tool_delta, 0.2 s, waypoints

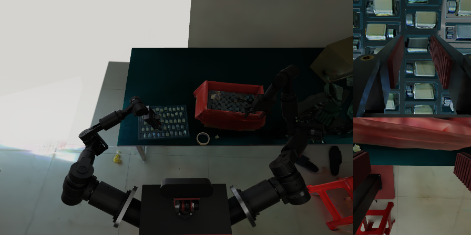R 467 1061 584, 0 100 2, 100 0 0, 86. L -111 1270 624, 32 95 3, 9 0 -100, 32. Camera 1301, 1 88 48, 100 -1 0

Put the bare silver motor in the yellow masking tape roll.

R500500500 L500500500500500500494
